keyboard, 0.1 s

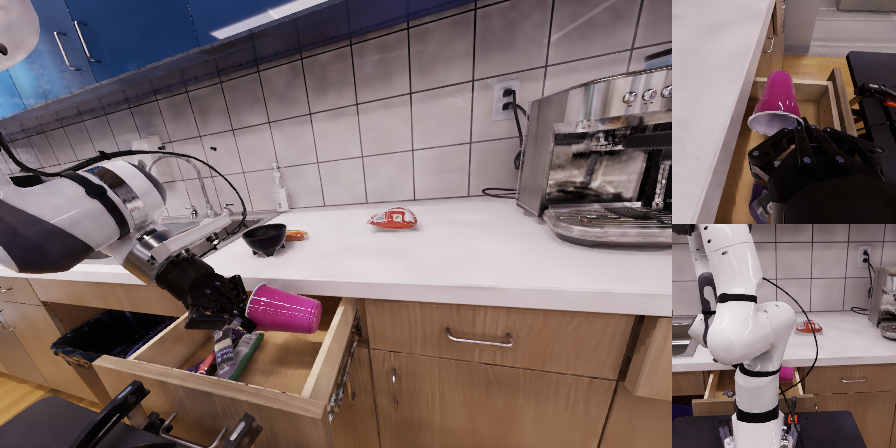R -191 270 344, 70 70 -13, -19 0 -98, 7. Camera 245, -4 30 95, 99 13 0

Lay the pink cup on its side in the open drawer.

> f13 x7
